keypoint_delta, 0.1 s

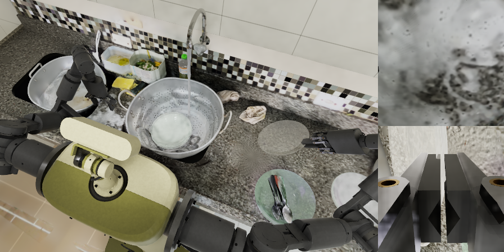R 460 858 454, -45 80 40, 63 60 -49, 2. L -417 1006 734, 0 100 -2, 94 -1 -35, 78. Camera 1088, 0 85 53, 100 0 0

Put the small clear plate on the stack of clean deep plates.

R514486498520511504516504507 L500500500500500500500500500
